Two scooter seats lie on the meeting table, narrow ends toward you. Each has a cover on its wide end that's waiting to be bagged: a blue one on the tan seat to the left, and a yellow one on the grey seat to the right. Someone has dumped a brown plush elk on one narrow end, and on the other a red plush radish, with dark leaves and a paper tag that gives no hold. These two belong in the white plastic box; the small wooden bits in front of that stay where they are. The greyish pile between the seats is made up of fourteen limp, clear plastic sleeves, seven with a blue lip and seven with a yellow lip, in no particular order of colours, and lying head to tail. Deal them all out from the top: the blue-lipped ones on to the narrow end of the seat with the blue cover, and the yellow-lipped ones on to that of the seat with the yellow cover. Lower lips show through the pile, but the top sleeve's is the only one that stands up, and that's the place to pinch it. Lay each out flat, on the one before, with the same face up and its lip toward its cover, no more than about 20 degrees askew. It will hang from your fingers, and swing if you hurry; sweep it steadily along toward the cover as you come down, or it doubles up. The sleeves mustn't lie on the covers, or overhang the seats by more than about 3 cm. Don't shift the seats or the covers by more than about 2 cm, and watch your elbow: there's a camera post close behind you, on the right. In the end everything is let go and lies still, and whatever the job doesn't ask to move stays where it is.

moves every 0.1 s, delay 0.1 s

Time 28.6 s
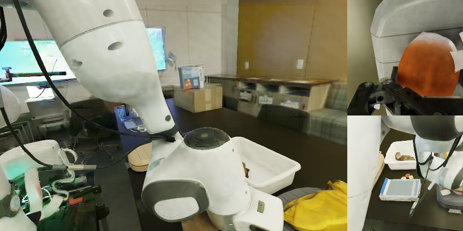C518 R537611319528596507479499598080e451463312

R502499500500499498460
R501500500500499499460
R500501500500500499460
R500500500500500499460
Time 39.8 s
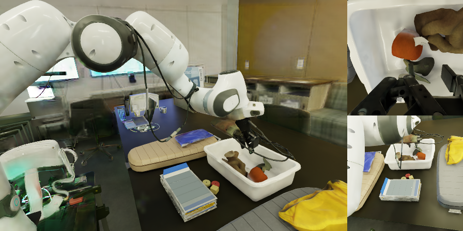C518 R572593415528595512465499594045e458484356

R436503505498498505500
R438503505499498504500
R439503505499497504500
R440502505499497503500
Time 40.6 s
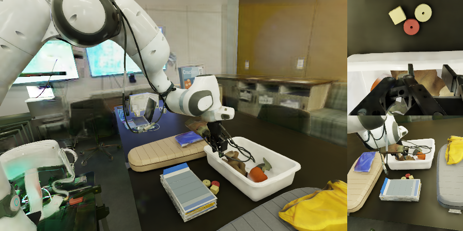C518 R542598420516599507463500593045e450471359

R443502505499498503500
R443502505499498503500
R443502505500498503500
R443502506500498503500
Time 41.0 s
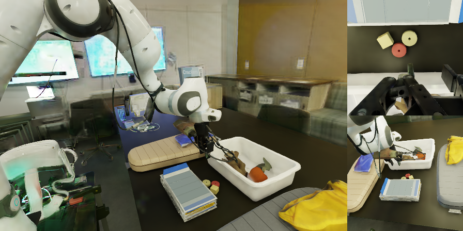C518 R528600422511599504462501593045e446467360

R443501506500498503500
R444503506500498503500
R444504506500498503500
R446509506500498503500
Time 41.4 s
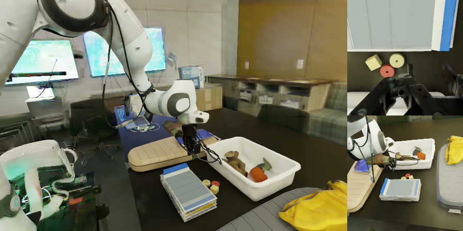C518 R513603424506600501461501592045e442464362

R448513506500498503500
R462509504
R470514503501498501500
R478517502501498501500
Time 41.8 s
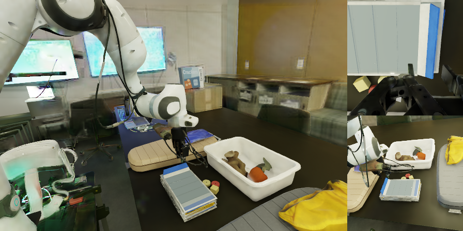C518 R501607426502600499460502592045e440463364

R481520502501498501500
R485517503
R489518504
R492517504
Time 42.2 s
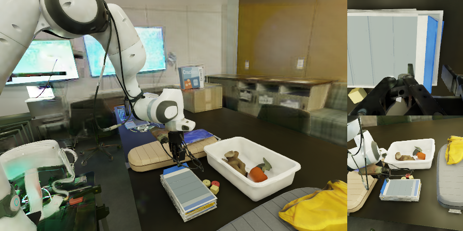C518 R497612426500600498460502591045e440465366

R494516505
R495514505503499500500
R497513505
R498512506
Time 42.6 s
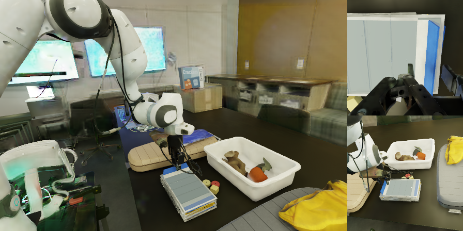C518 R496616425499600498459502591045e441467367

R499512506
R500512506
R500509506
R500507506
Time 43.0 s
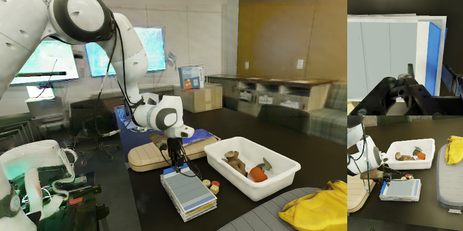C518 R495619425498600498460501591045e442469367

R500504506
R500503506
R500502506
R500502506
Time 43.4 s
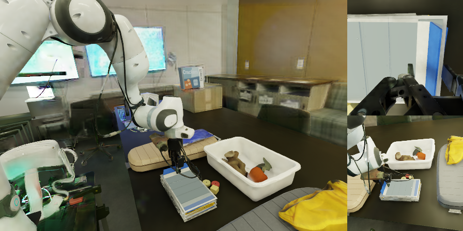C518 R496619425499600498460501591045e443469368

R499502504
R498502503
R498501502
R497500501
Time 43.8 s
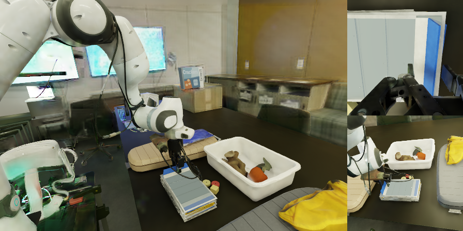C518 R496620427500600500460500591045e443470368

R498499500
R498499500
R498499499
R499499499
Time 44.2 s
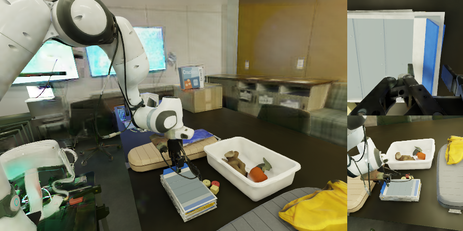C518 R496620427500600500459500591045e443470368

R499499498
R499499498
R499499498
R499499499
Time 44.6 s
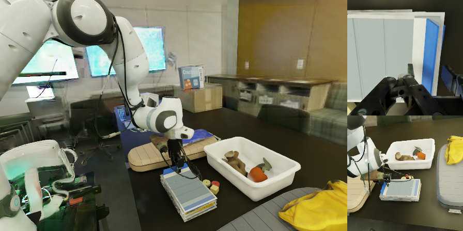C518 R496620427500600500459500591045e443470368

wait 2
R500499499500500500460
R500499499500500500460
R500500499500500500460
R500500499500500500467
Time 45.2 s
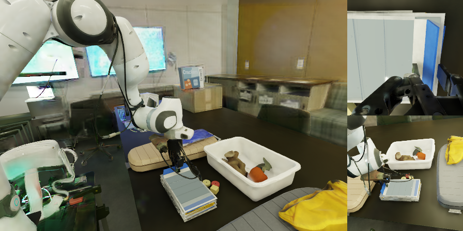C518 R496620427499600500459500591028e443470368

R500500499500500500477
R500499499500500500487
R501492500
R501485500
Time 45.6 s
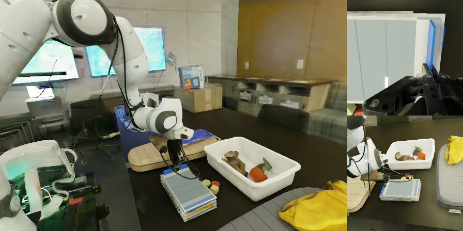C518 R495620427499600500458500591004e443470368

R500469500
R499455499
R497439498
R496428497
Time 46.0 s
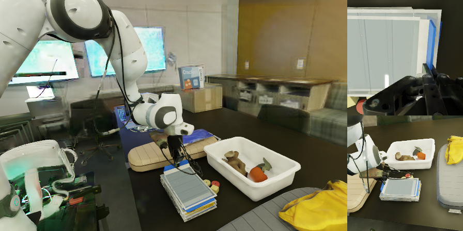C518 R497614428501600501458499591004e441466366

R494421496
R492420496499501503496
R490424496499501503496
R490429496499501503496
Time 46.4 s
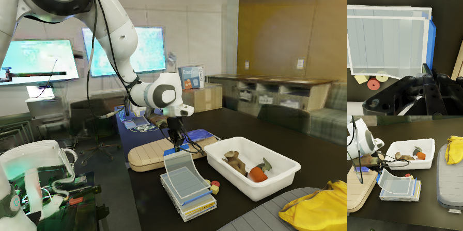C518 R498592428502600501458500591004e433455360

R490451496499501503496
R490472497499501503496
R491488497499501503496
R492497498500501504496
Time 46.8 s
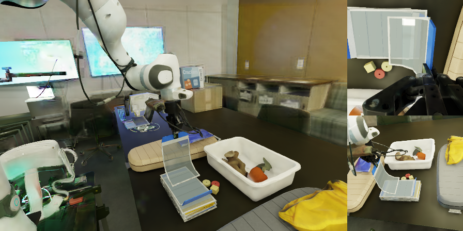C518 R497578427503600500458501591004e427448355

R493498499500501504496
R495497501500501504496
R497496501
R498496502
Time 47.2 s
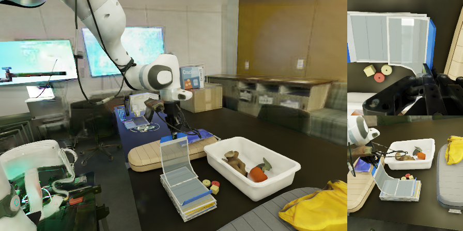C518 R496579426500600500458501591004e426448355

R501495503
R502496503
R502498502
R502500501
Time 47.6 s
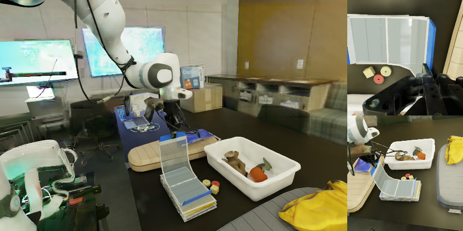C518 R495577427499600500458500591004e426447354

hold
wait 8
R496493503499506500496
R491484505499511500496
R484472507497519500496
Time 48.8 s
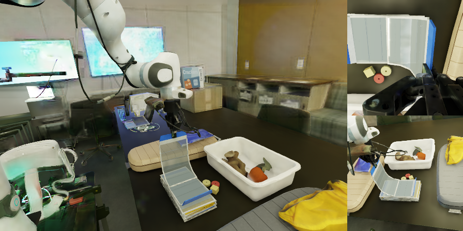C518 R495577427499600500460500592004e426447354

R477461508496525501496
R471454509496528501496
R468452509496529500496
R466455509495530500496
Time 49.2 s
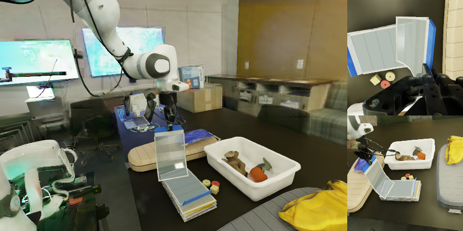C518 R490568430497600497480502598004e422445354

R464459508495531500496
R461465510495531500496
R460470510495531500496
R457477511495530500496
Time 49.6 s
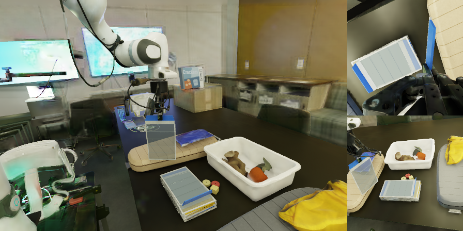C518 R480557434494600494508507599004e415442353

R456481512495530500496
R455486513496530500496
R454489514496531500496
R454491514496531500496
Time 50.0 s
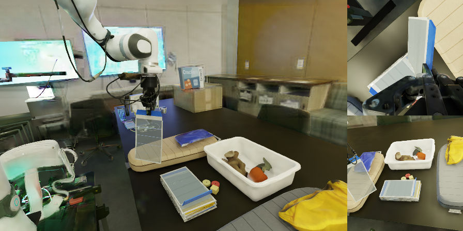C518 R467552439491599492535511593004e411440353

R454492513495531500496
R454492512495531501496
R454491512495531501496
R455492513495531500496
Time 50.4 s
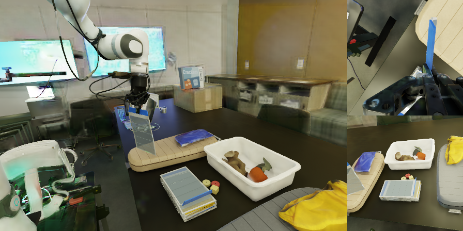C518 R453551445487599491559515579004e408440354

R455492514495531500496
R457496518495531500496
R459500521495531500496
R471511525496525500496
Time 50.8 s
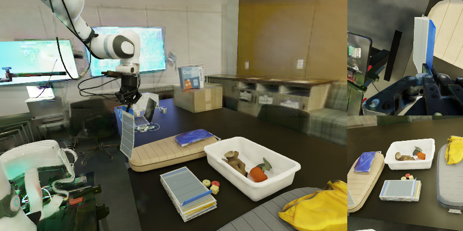C518 R439550451483598491579519558004e406440355

R482521529497520499496
R500531530499514498496
R514538531501510497496
R526540529501506496496
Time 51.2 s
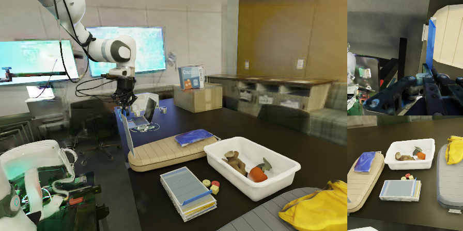C518 R433555457481598491587521544004e407442359

R534540526501505494496
R538538524501504493496
R539536523501503493496
R539535523502503493496
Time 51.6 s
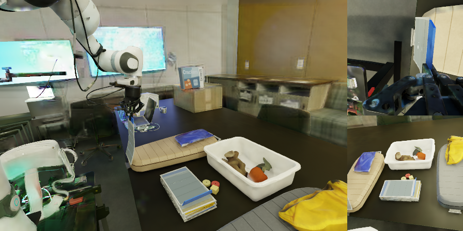C518 R441566463482598493588519542004e413448367

R539535523502503493496
R539536522502502493496
R539537522502502493496
R539537522502501493496
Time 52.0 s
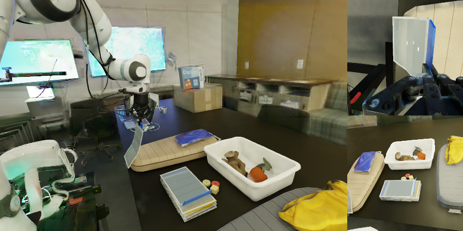C518 R450575467485599495590516541004e419455373

R539537523502501493496
R539537523502500493496
R539538523502500493496
R539538523502499493496
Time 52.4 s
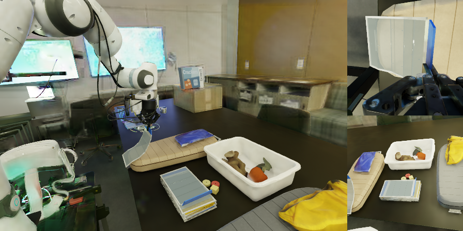C518 R460585472488599496591513540004e424463378

R539538524502499493496
R540538524502499492496
R541538524502499492496
R530529520502499493496
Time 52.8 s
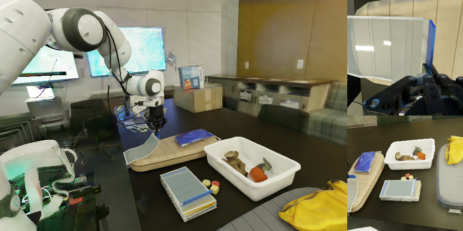C518 R470595476491600497591510540004e429472383

R528527520502499493496
R527524519502498493496
R526523518501498493496
R521518515501498493496
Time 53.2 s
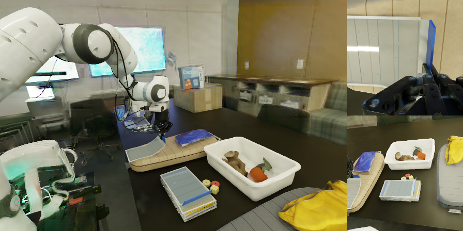C518 R477602479493600499591507540004e431480387

R519517513501499494496
R517516512501499494496
R517514512501499494496
R516513511501498494496
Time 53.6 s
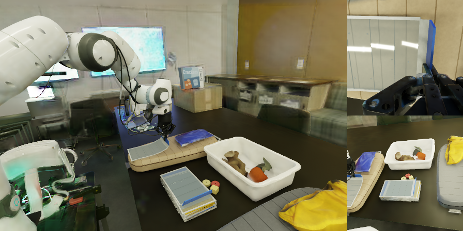C518 R481606481494600499592506540004e433485389

R514513510500498494496
R513512509500498494496
R513512509500498494496
R513512508500498495496
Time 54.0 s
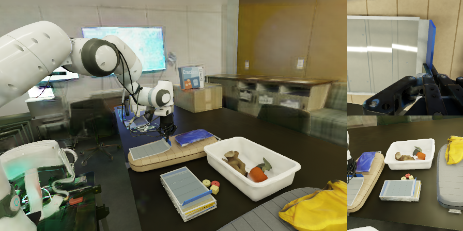C518 R483608483495600500592504540004e434489389

R511510507500499495496
R509508505500499495496
R507506504499499495496
R505505504499499495496
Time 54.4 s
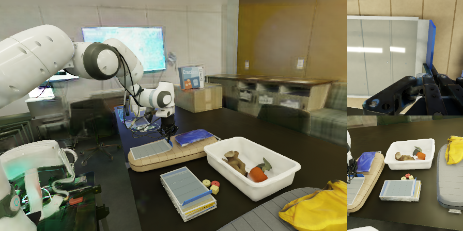C518 R485610483496600501592504540004e434491390

R505504504499498495496
R505504503499498496496
R504504503500499496496
R503504502
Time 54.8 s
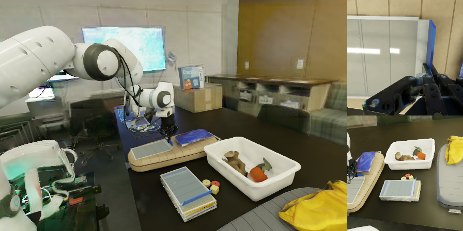C518 R485610484498600500591502541004e433492391

R503503501
R502501500
hold
hold
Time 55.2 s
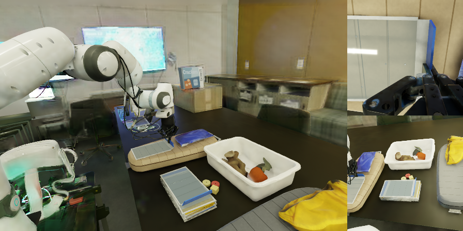C518 R486611485500600500591500542004e433493391

hold
hold
hold
hold
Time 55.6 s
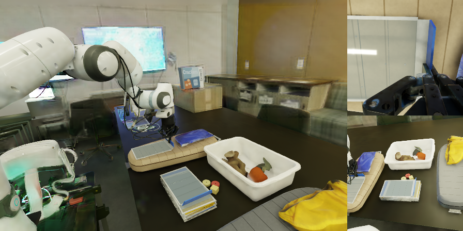C518 R487611485500600500591500541004e433493391

hold
hold
hold
R498499499500500501520
R498499499500500501520
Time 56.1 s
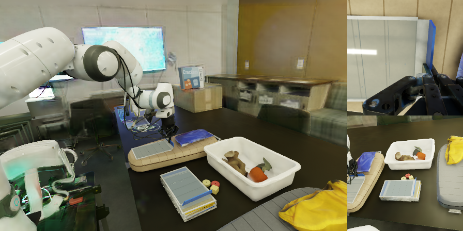C518 R487611485500600500591500541004e433493391

R498487499500500501519
R498476499500500501509
R500463491499494501522
R501455481499487501522
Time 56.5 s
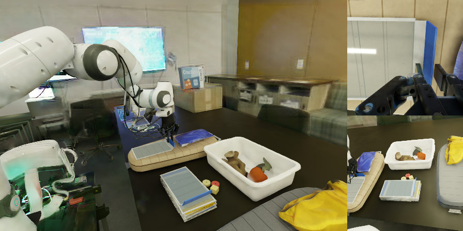C518 R487609486501600501591498541024e433491391

R503463464498482502521
R504474451497480503511
R504487443497479503500
R504496442498478503500
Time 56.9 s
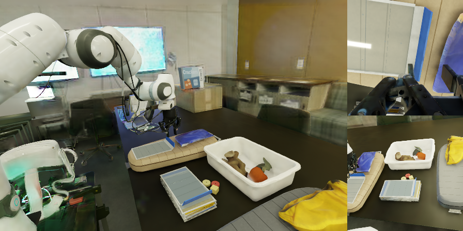C518 R491599479502600501585498553046e434482386

R503500444499478502500
R502501446499478502500
R502499447500478502500
R502498448500477502500
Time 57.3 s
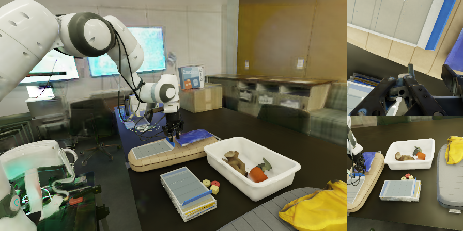C518 R495600464501600500574499568045e436475379

R503497448500477501500
R504497448500478501500
R504498448500478501500
R504498449500478501500
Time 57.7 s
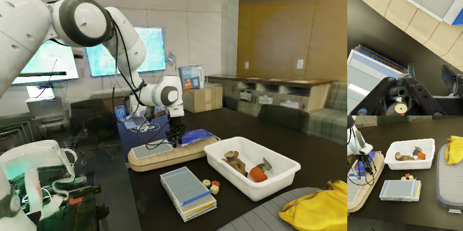C518 R499601450501600500559500581045e439469372

R505498449500478501500
R505498450500478501500
R505498451500478501500
R506497451500477501500
